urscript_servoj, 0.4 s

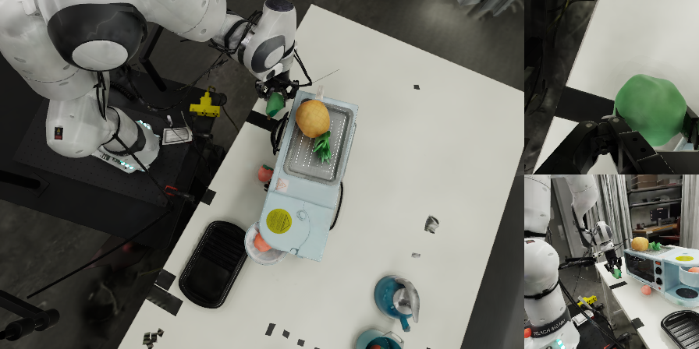R joints 16 17 22 -133 -33 140 140, 410 277 54, 9 -23 -97, 97 25 3, 50. Camera 497 -180 947, -7 22 -97, 96 29 0
servoj([0.2753, 0.2998, 0.3813, -2.3231, -0.5799, 2.4520, 2.4487])
rq_move(110)

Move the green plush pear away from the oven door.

servoj([0.2712, 0.3005, 0.3898, -2.3046, -0.5434, 2.4179, 2.4034])
rq_move(226)
